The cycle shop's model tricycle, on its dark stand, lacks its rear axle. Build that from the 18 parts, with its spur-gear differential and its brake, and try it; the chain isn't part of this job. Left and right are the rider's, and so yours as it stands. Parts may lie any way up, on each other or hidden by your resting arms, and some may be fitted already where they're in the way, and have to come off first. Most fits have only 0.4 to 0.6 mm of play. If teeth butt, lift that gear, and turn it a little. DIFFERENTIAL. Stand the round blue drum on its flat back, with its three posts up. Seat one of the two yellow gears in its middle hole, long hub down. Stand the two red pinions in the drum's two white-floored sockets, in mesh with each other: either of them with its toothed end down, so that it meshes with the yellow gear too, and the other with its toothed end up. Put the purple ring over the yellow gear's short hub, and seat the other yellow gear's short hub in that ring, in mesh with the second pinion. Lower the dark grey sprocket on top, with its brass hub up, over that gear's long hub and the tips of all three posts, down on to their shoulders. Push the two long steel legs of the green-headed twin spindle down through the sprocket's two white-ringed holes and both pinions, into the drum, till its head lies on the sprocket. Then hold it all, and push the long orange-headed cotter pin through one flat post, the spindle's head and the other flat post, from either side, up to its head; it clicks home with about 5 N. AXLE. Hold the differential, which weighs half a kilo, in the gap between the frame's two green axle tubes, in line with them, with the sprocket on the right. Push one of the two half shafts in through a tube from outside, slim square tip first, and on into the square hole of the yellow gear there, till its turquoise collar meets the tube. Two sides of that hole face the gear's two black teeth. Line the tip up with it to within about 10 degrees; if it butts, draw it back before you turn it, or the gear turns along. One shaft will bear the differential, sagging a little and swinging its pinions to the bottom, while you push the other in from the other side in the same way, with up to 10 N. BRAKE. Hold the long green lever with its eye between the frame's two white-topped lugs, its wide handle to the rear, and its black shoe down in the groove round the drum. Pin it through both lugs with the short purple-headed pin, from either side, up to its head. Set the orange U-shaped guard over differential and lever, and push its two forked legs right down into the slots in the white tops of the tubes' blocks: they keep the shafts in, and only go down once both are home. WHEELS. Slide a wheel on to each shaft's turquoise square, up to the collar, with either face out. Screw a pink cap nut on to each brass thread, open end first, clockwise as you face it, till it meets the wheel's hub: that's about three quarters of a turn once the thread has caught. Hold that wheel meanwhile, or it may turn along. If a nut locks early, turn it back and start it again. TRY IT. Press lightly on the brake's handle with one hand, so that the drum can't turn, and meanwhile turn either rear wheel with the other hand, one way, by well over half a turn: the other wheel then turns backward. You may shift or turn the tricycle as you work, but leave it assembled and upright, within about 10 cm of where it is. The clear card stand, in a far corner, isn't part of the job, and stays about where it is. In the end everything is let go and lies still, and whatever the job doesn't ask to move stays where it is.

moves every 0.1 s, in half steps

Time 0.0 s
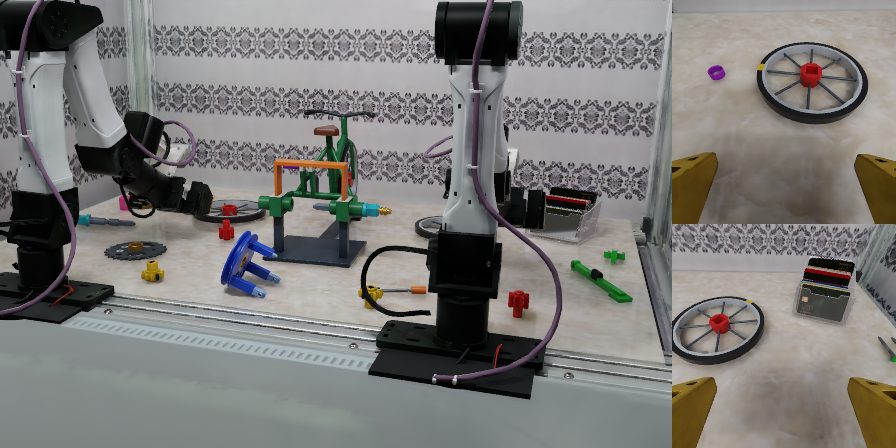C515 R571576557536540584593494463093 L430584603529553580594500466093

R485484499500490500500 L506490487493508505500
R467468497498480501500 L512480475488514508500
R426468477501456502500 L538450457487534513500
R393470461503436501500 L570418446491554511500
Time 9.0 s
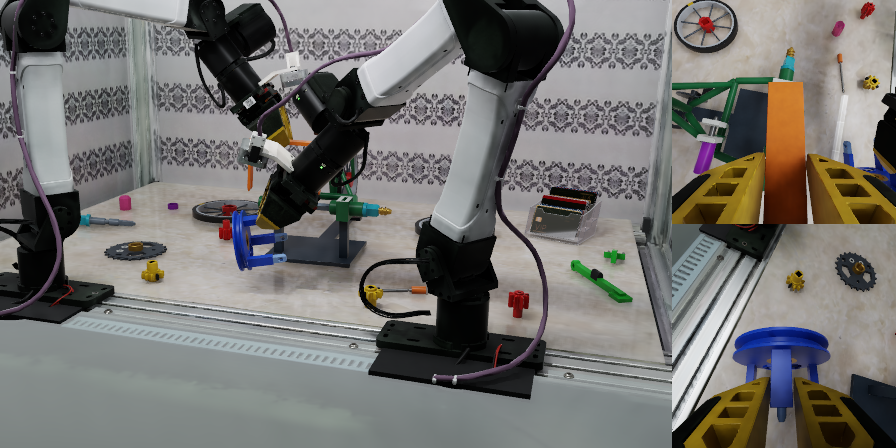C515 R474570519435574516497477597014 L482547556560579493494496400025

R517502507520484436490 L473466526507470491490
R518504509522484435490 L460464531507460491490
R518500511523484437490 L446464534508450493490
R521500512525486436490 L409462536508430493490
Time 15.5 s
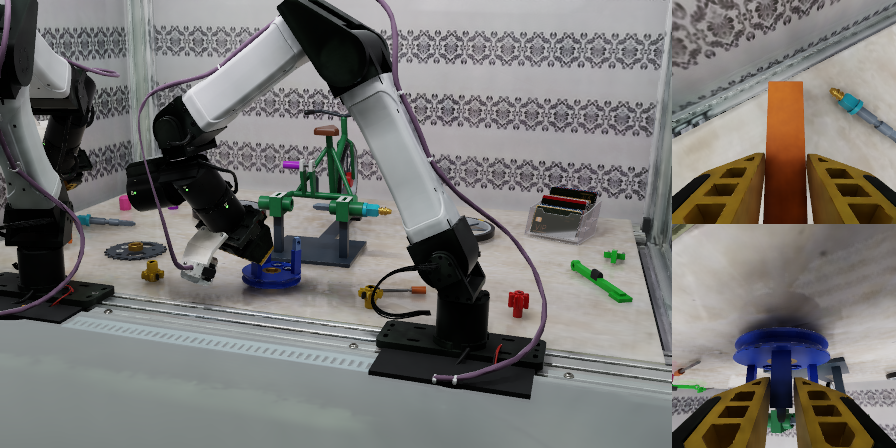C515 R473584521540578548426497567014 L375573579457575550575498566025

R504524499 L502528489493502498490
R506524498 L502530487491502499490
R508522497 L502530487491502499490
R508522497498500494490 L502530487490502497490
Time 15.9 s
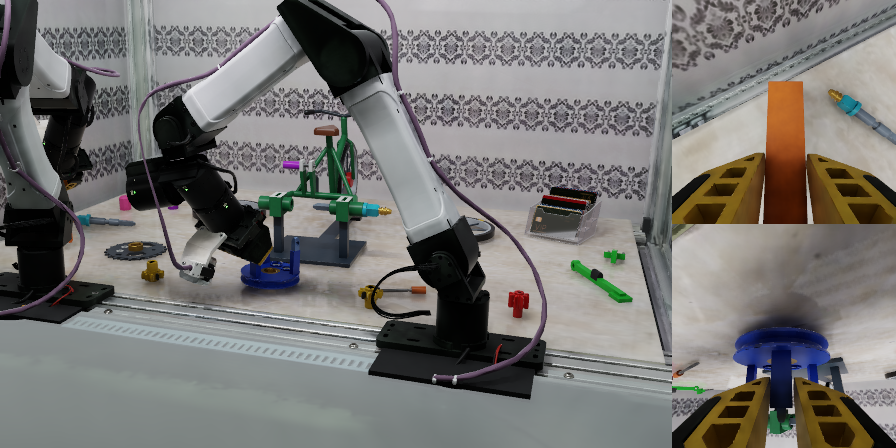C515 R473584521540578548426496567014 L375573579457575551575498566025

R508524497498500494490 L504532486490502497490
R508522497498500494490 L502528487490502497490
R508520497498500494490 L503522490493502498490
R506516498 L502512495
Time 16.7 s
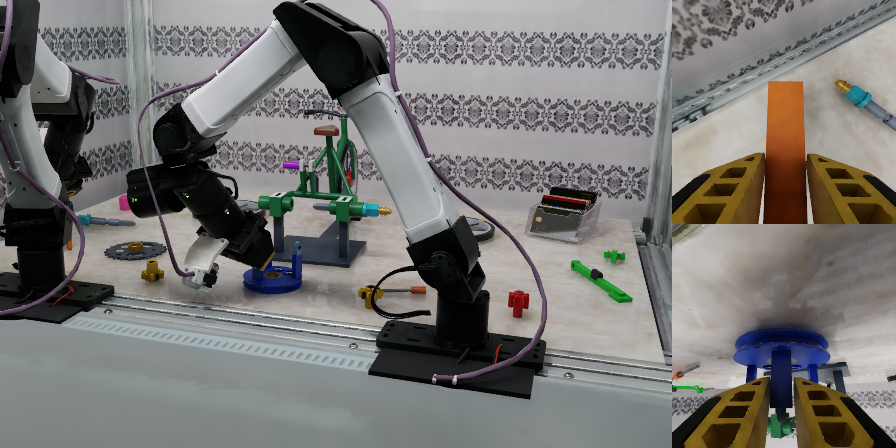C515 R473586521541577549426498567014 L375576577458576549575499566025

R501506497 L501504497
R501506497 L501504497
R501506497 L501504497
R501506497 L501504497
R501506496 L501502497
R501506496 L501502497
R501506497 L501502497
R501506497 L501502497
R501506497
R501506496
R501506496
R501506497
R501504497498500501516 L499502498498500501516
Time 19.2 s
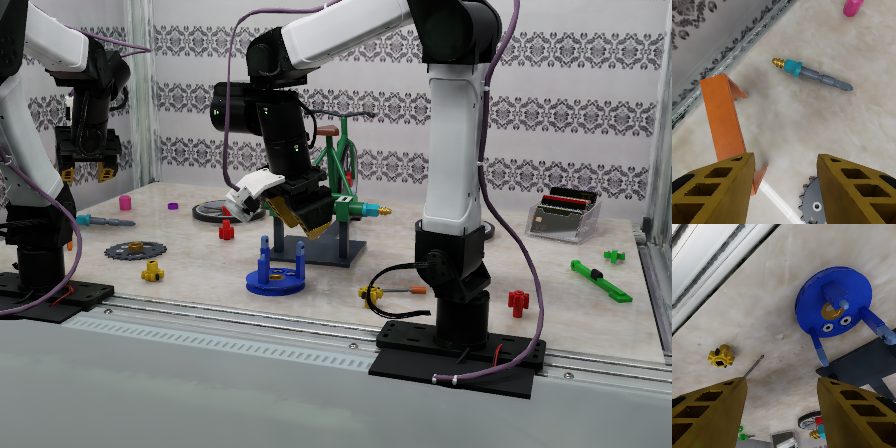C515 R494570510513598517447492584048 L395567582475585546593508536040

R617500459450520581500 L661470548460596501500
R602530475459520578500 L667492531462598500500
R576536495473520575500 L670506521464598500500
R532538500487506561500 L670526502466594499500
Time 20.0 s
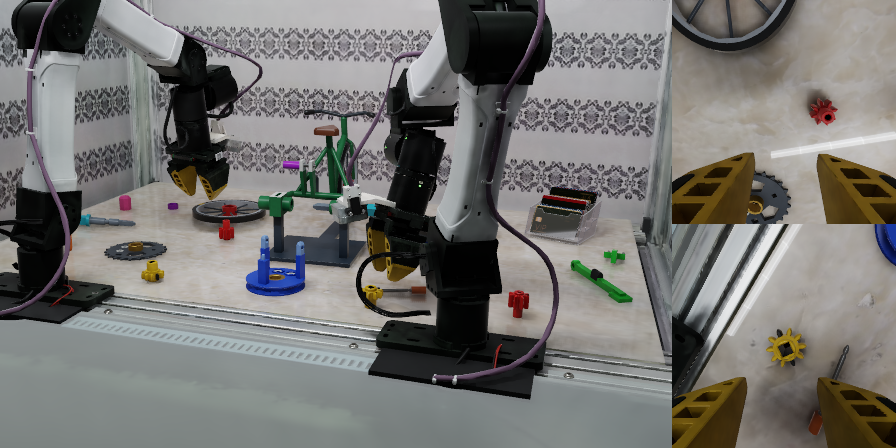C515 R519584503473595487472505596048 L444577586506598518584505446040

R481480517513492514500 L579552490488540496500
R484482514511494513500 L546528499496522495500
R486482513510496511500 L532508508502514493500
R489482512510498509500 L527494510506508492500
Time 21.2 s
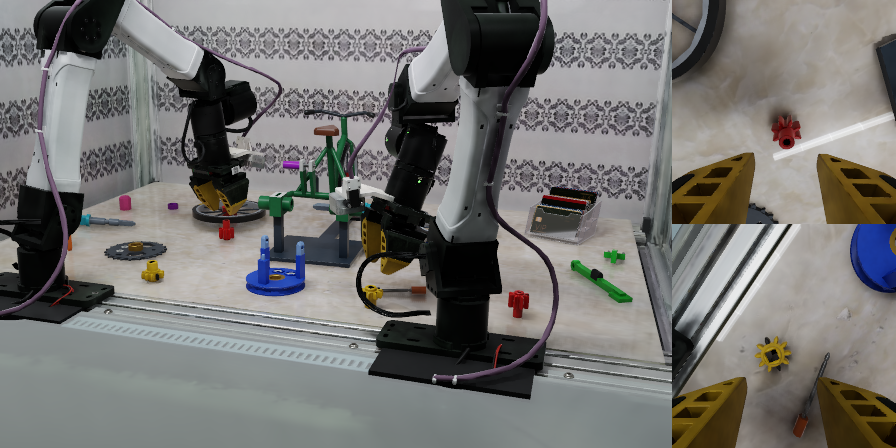C515 R516582505467594491469499595048 L452583585511599513576501434040

hold
hold
hold
hold
R501504496499512511500 L493488492489510512488
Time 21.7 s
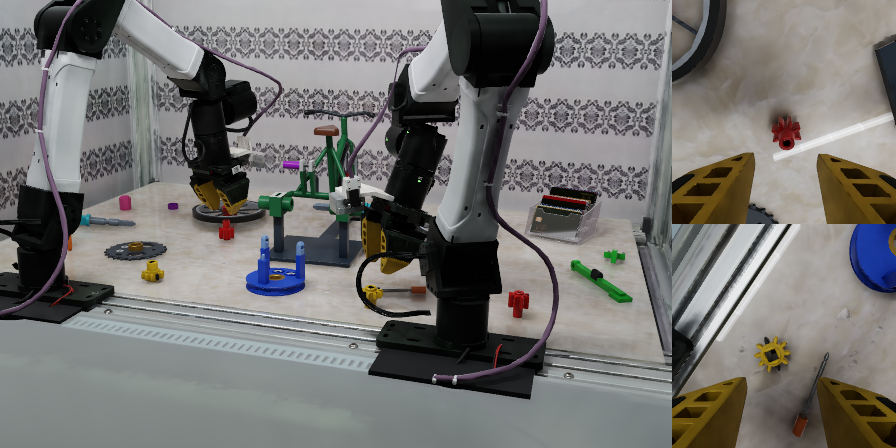C515 R516582506467594491470498595048 L452582586511599513575501434038

R497510491497524522500 L487474486481522526488
R501520485495534529500 L490478489474534534493
R503532473490538531500 L485494482468540543500
R495534479491526522500 L479536477465538546500
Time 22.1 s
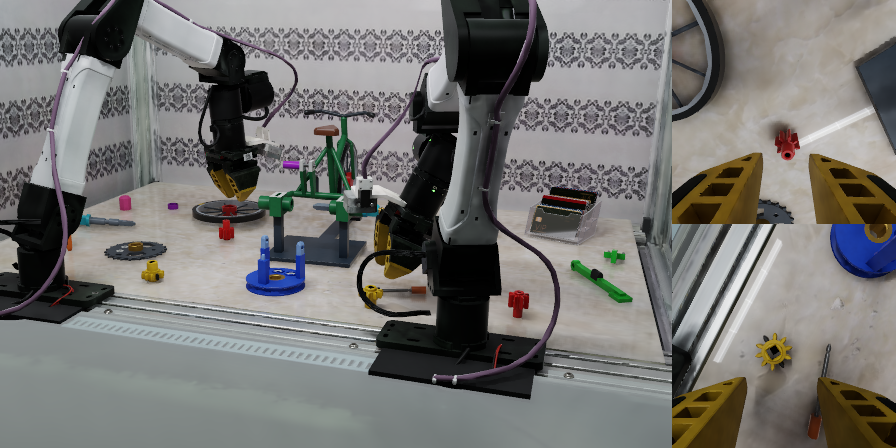C515 R519584504455589497487496599048 L457578590505600506565502424029

R482530485494514515500 L474564473464536548500
R476528491497504510500 L465560468471526540500
R476530491496502508500 L462542469480516528500
R476532491496502506500 L460520471488508521500
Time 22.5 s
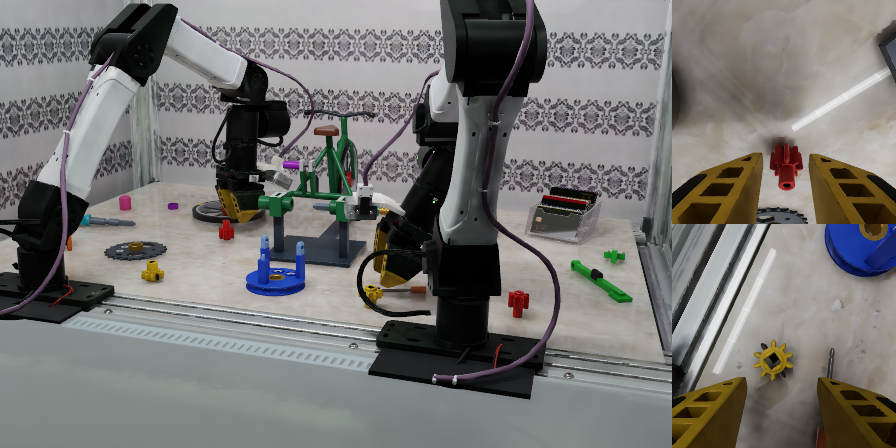C515 R517586504452588500490495599048 L457588589493600495555500416029

R477534489495502504500 L460516476493504517500
R478536484492502503500 L460516476493502515500
R481538481491502503500 L462514475493502515500
R485532482490502501500 L468508481494500513500
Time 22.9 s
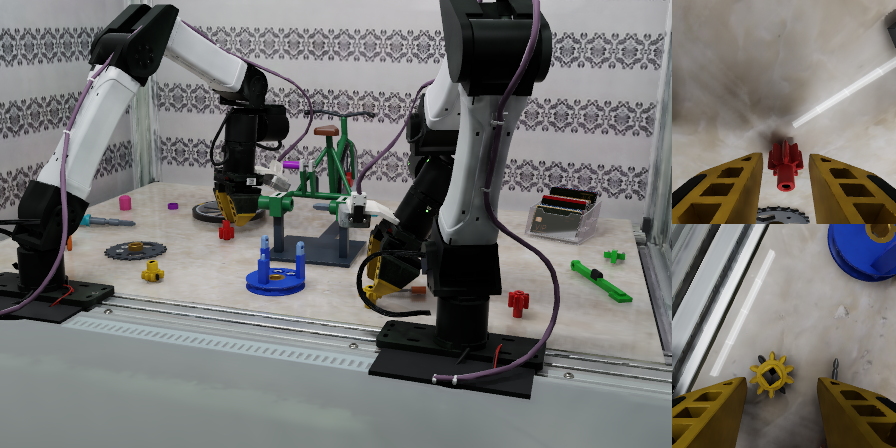C515 R515589504451587500490495599048 L456589588491599494554500416029

R488526483490502501500 L471504485496500512500
R490520484492500501500 L471504485496500512500
R492520484492500501500 L471504485496500512500
R494520483490500501500 L474504486496500512500
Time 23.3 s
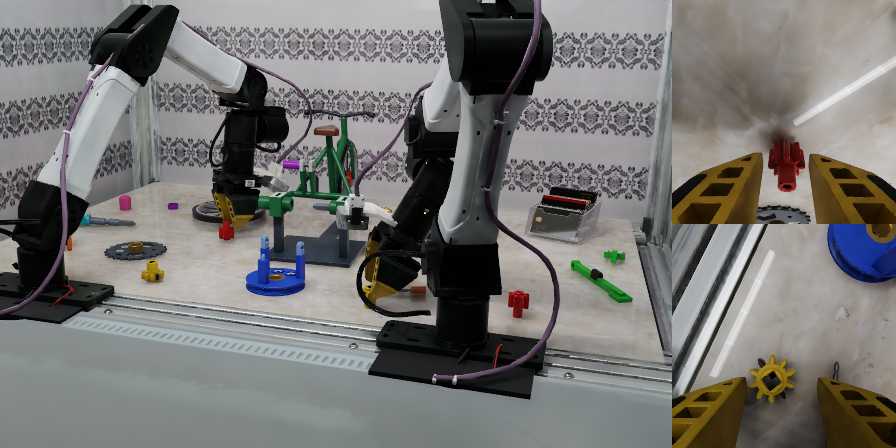C515 R514590504451587500490495599048 L455590588489599494554501416029

R494520483490500501500 L479500488497500510500
R495516485492500501500 L484496491496500506500
R497508491 L489496491
R497502497 L494496494
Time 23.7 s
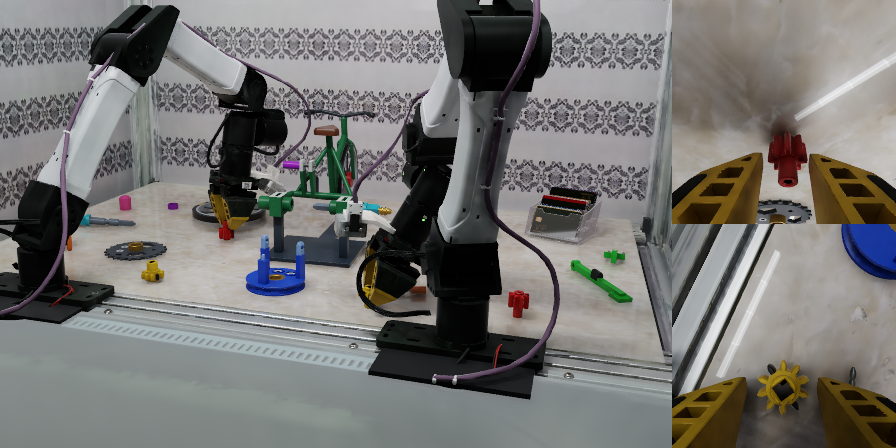C515 R514592502451587497490498600048 L453590586486599492553501415029

L496496495
hold
hold
hold
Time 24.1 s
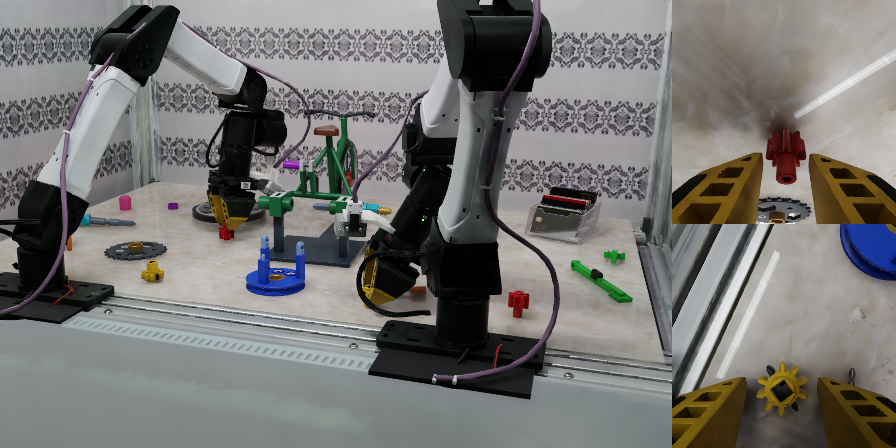C515 R513592502451587497491498600048 L453590586485598491553501415029

L503496501
L503496501
L503498501
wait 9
R501500497500500500460 L503498501502500499471
R501500497500500500460 L504498499502500499471
R501500497500500500467 L504498499502500499488
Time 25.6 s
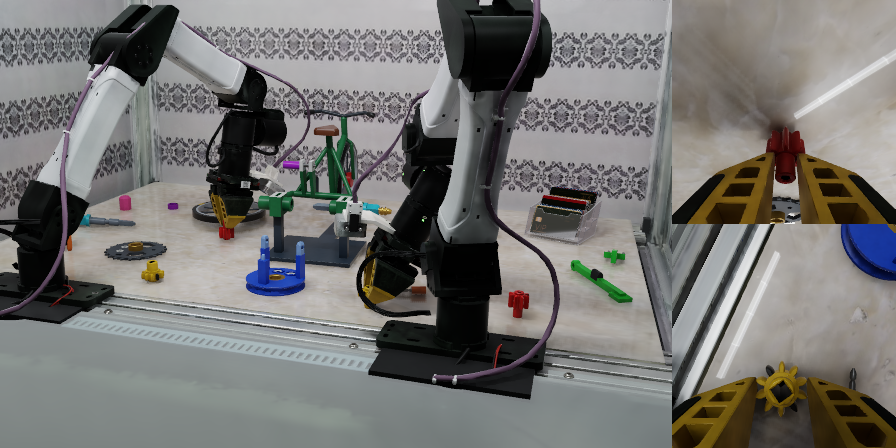C515 R513592502451587497491498600033 L453590586485599491553501415012

R502500499500500500467 L503500501502500499488
R501500497500500500467 L503500501502500499488
hold
hold
L503498503
L503500503
L503500503
L503500503
L503500503
L503500503
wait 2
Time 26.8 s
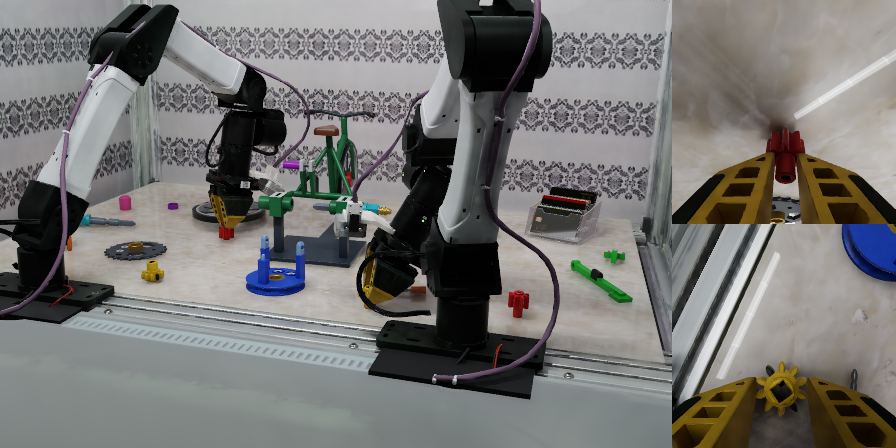C515 R513592502450587497491498600033 L453590586485599492553501415012

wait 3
R501482497497502499490 L504480501
R502464493495504498490 L507460502501500496490
R499452496492508496490 L509446495505498483490
R494442506494514494490 L507434485507494472490
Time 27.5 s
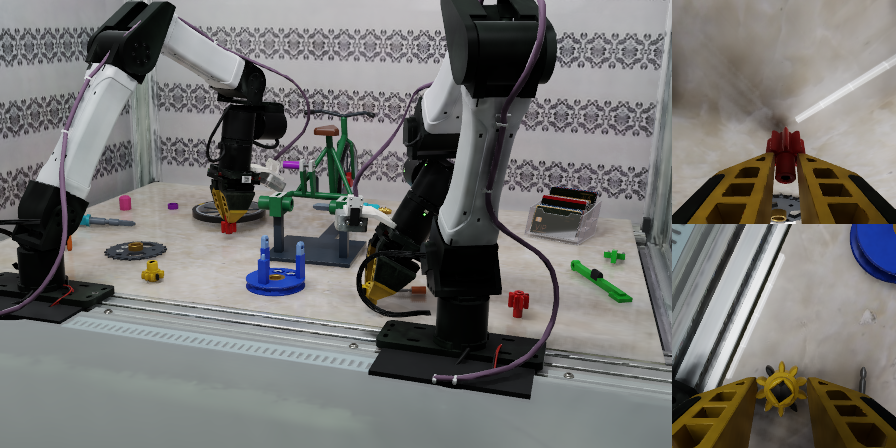C515 R513589499451587494492502600033 L453585586489599495553502415012

R490446508490522489490 L495430455510492454490
R487454500485528486490 L489438432510490437490
R480450492478542478490 L484442410513488421490
R475444488474552473490 L488436409517484407490
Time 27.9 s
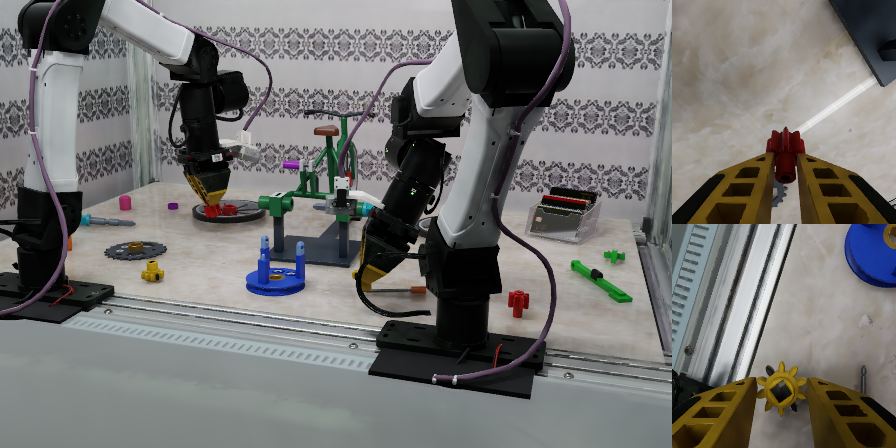C515 R510582496456589491501511599033 L446575571514599502556494417012

R465428485474560469490 L492432410521482402490
R461422484473570465490 L500426413522484397490
R459418478476578462490 L505428422522488404490
R458418476479586458490 L505430428519490409490
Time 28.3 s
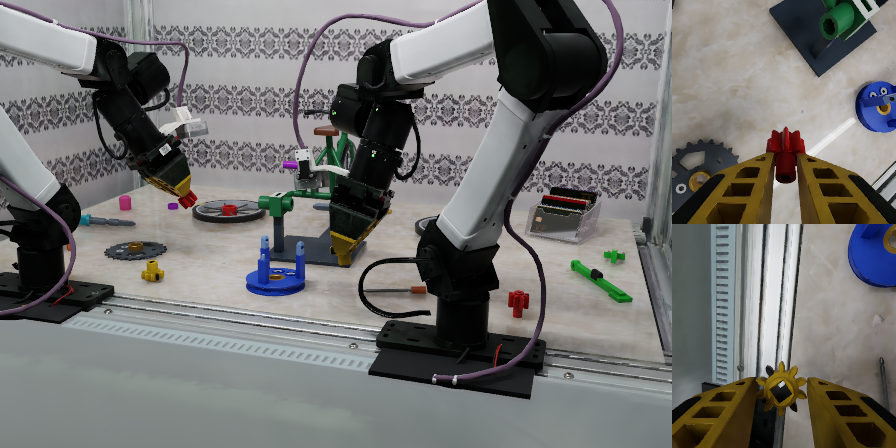C515 R502571490468594487526521594033 L439567554554582519558480421012

R459420478482592455490 L511438447516494425490
R457424485488598453490 L512444460513498439490
R453428497498604452490 L519456481506502458490
R449432505507608453490 L520470495501504472490
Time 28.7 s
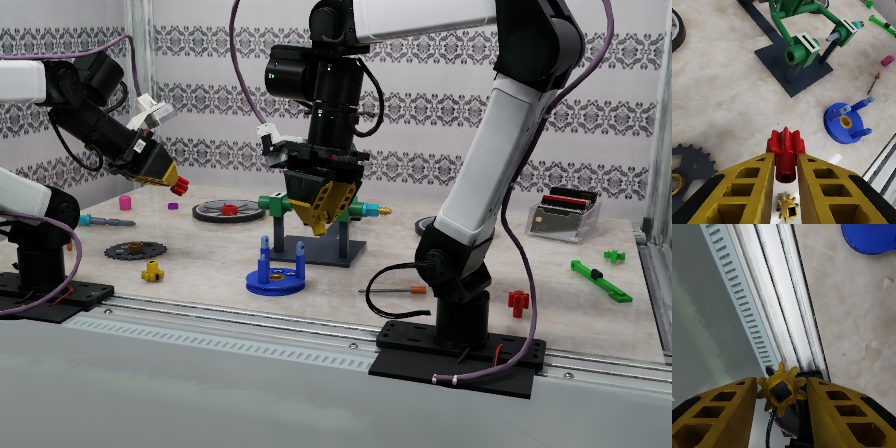C515 R493559484486598487562518576033 L438561546572564528555472421012

R448450527517614456490 L520480504498504482490
R448466546526618459490 L520482508501504485490
R456494575538620464490 L517482511502504487490
R459512595548618468490 L517480511504504486490
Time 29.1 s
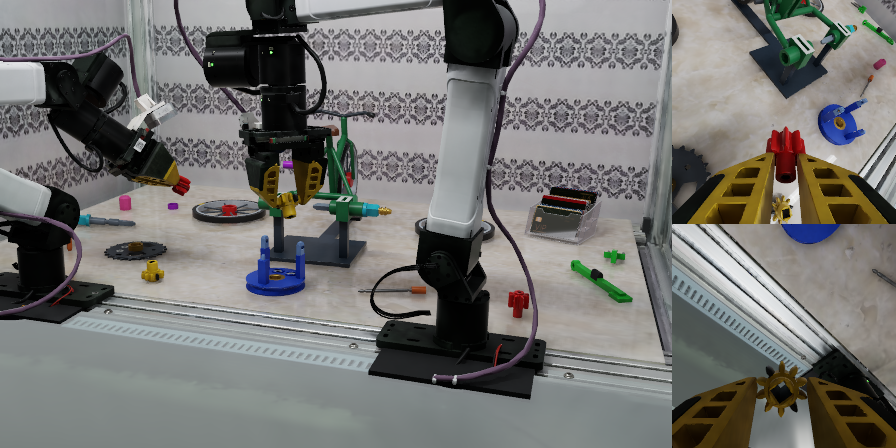C515 R485556488505600497593497536033 L438560546574562527554470422012

R465536620558616478490 L515482512502504489490
R467548636566610483490 L511488509501502491490
R468560653572604494490 L508494506
R464566665579600502490 L503496503
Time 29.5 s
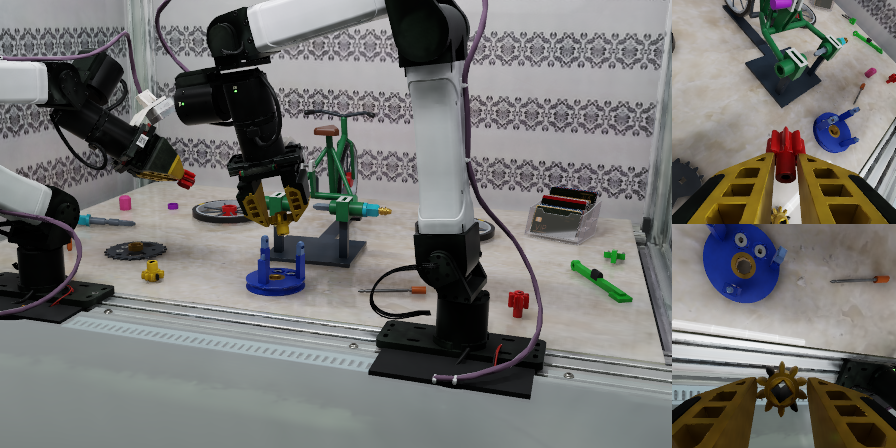C515 R482566502523597512597479485033 L440558547577558526552468421012

R467558655577586509490
R471552637572572513490
R475544610561556513490
R479540592553544511490
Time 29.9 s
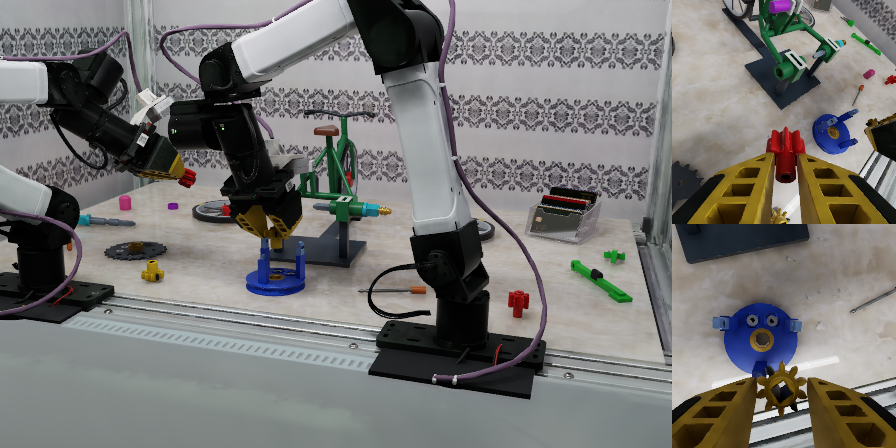C515 R479575517527592528586490450033 L440558547577558527551468421012

R481542574543532508490
R487548561536524507490
R494552551528516503490
R497554541523512500490
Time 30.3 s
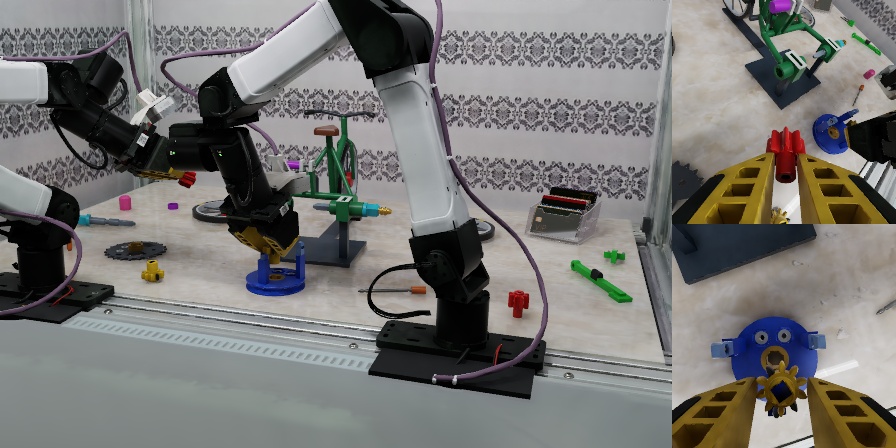C515 R478583521527590533581496442033 L440558547577558527551468421012

R495538540521508499490
R494520538521508499490
R492506537519506500490
R495502535519506500490
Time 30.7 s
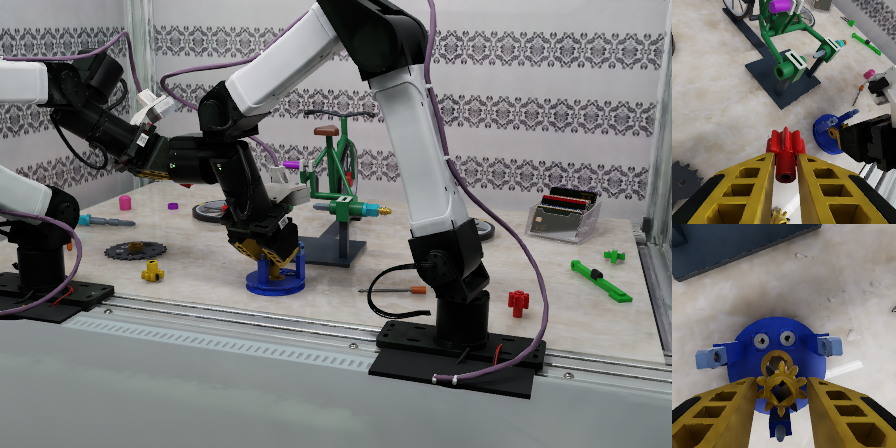C515 R478586521527590534581498441033 L440558547577558527551468421012

R498502532518506498490
R498502532518506498490
R501500527516504497490
R501498521512502498490
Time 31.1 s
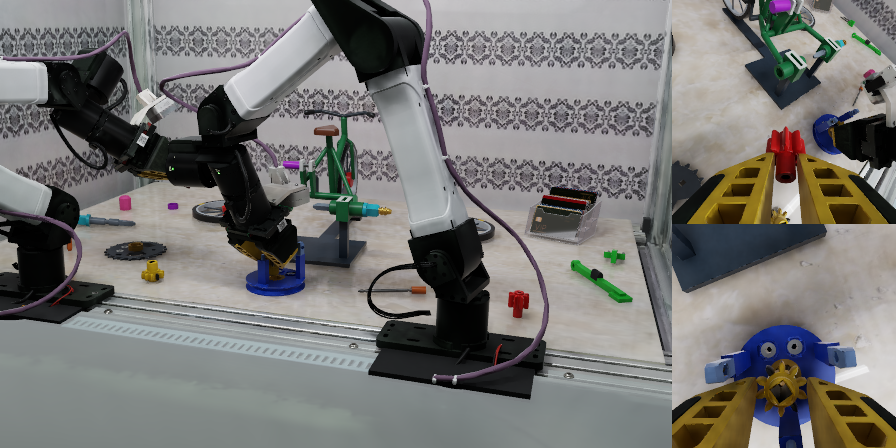C515 R478587524528588538580500439033 L440558547577558527551468421012

R499496515508502499490
R499496509
R499498504
hold
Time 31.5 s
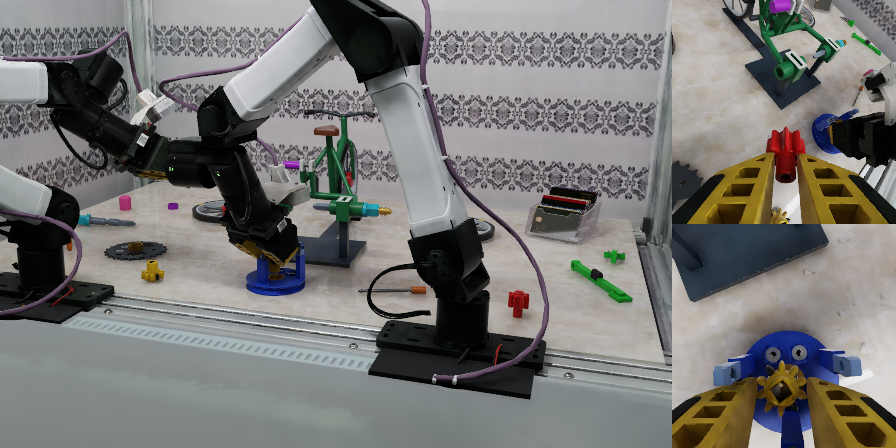C515 R478587525529587540579502439033 L440558547577558527551468421012

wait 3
R497498497499492498490
R494498496499486498490
R495496493499480498490
R499496490499476496490
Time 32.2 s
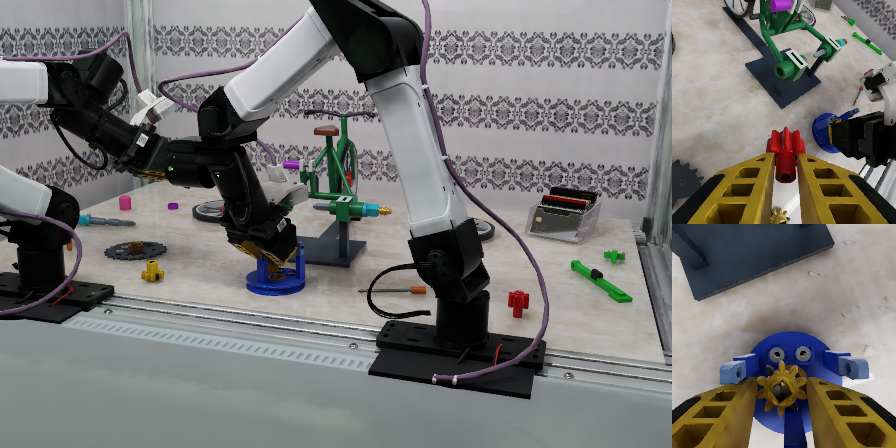C515 R478587526528587541581501441033 L440558547577558527552468421012

R504496486499476496490
R502490487499476498490
R498488488500480500490
R498492488501486502490
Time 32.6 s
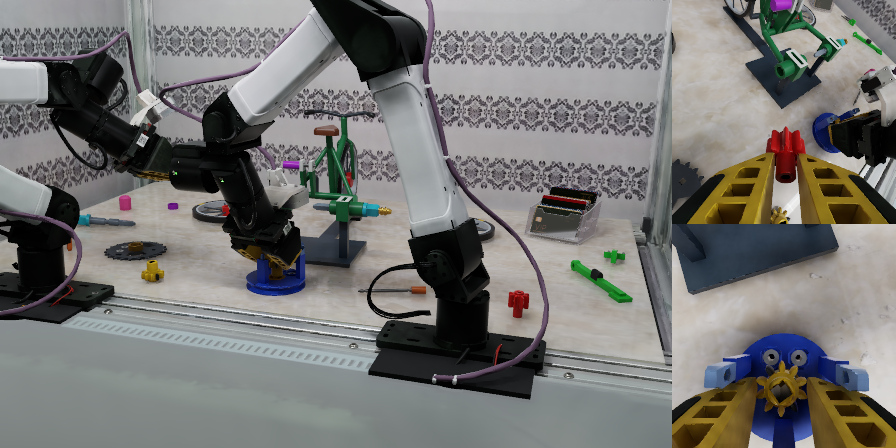C515 R479588526528586542585499447033 L440558547577558527552468421012

R496492489501488502490
R495492487501490502490
R495492487499490503490
R497492486499490503490
R497492486499490503490
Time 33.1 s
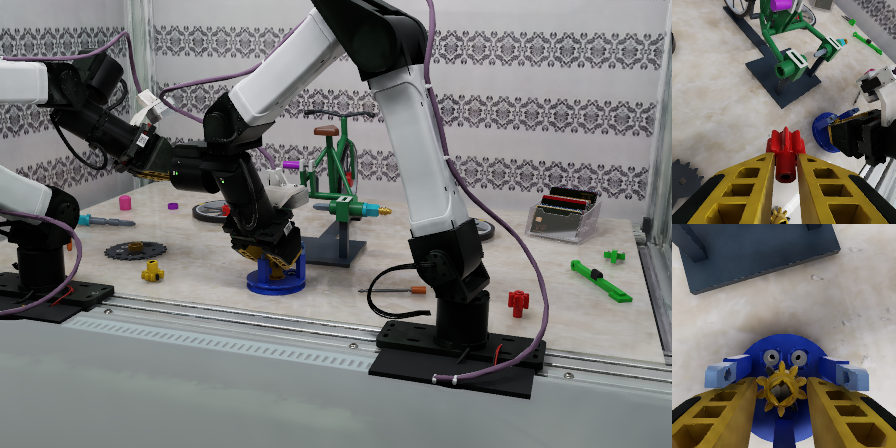C515 R479588526527586543585499448033 L440558547577558527552468421012

R497492486499492503490
R495492487498492501490
R494492489
R495492493
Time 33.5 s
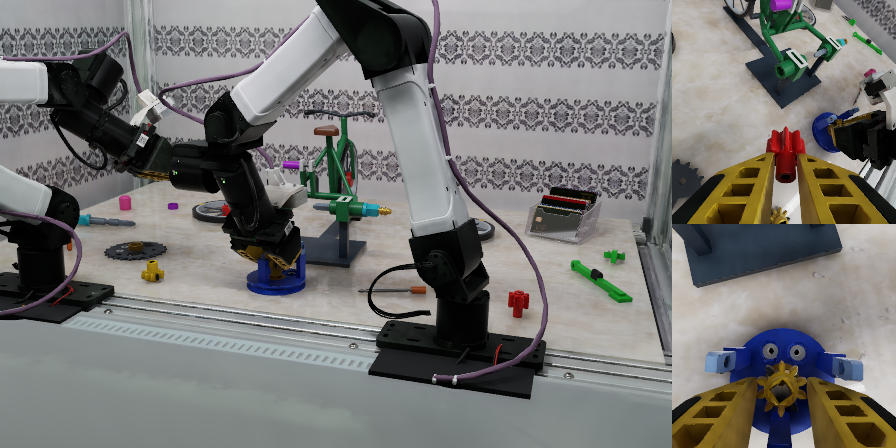C515 R479588524526586544587499451033 L440558547577558527552468421012

R499496496
hold
hold
hold
hold
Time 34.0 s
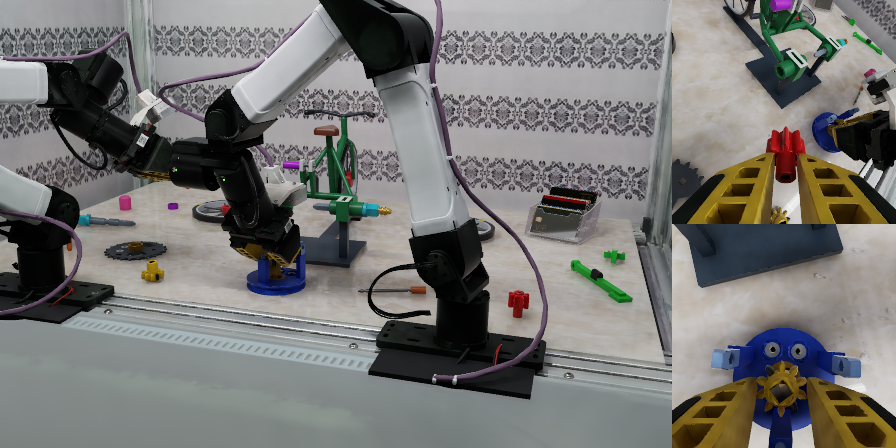C515 R478587524525586544587500451033 L440558547577558527552468421012

R503502497
R503502497501498502490
R503502497
R500502500
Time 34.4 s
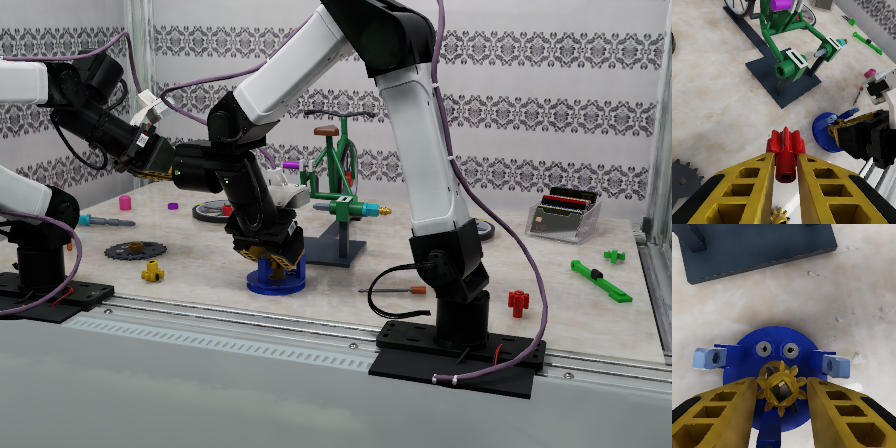C515 R480588523526586544588498452033 L440558547577558527552468421012

R491500505
R491502505
R493504505
R495506504
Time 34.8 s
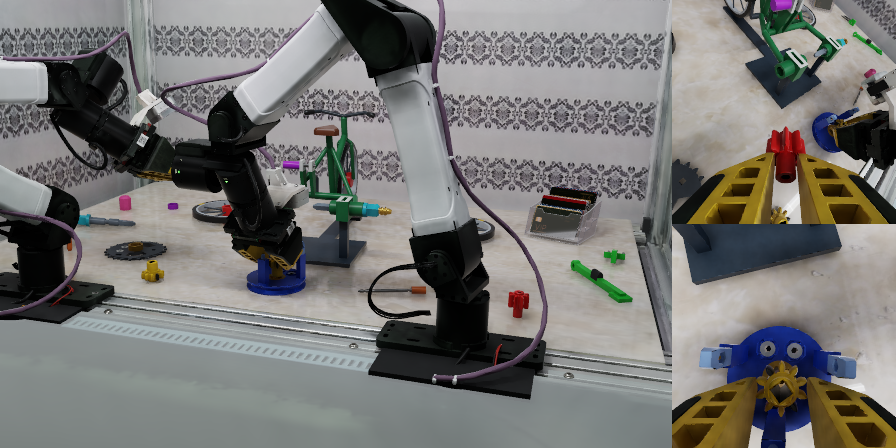C515 R479588524525586544588500452033 L440558547577558527552468421012

R496508501
R498508501
R500510500
R500512500
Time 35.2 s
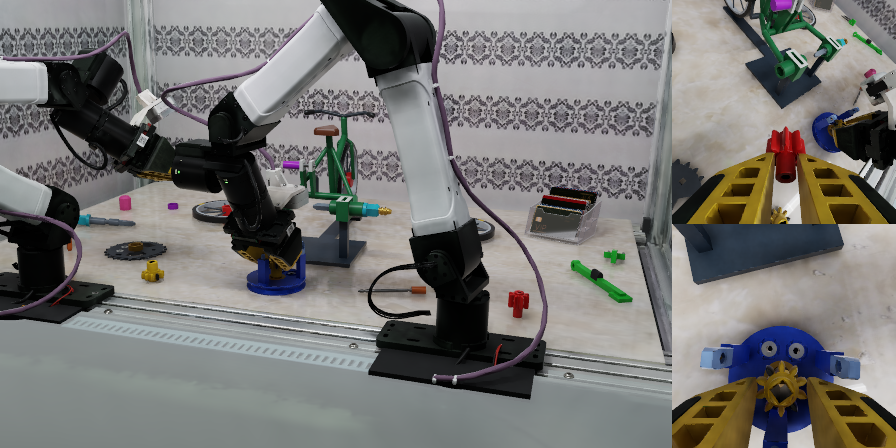C515 R479588524524586545588500452033 L440558547577558527552468421012

R500512500
R500512500
R498510501
R500510500
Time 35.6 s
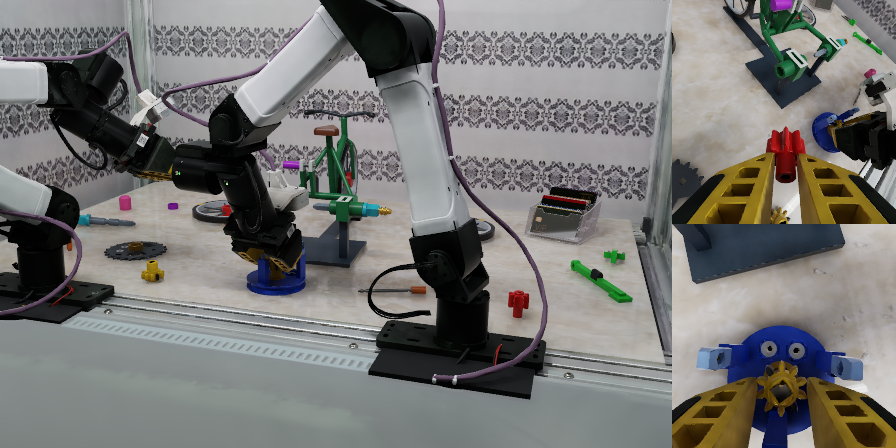C515 R479589524524586545588501452033 L440558547577558527552468421012

R500510500
R500510500
R500508500
R500506500
